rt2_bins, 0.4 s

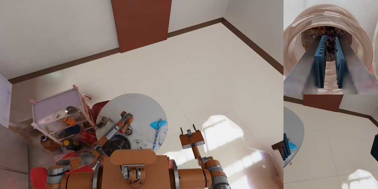R 391 -382 258, 94 2 -35, 13 -95 29, 88. L 466 106 96, -1 0 -100, -83 56 1, 9. Camera -81 -42 1470, 55 1 -83, -3 -100 -2

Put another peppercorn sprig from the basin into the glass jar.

0 128 128 128 128 128 128 0 125 129 125 126 129 128 240
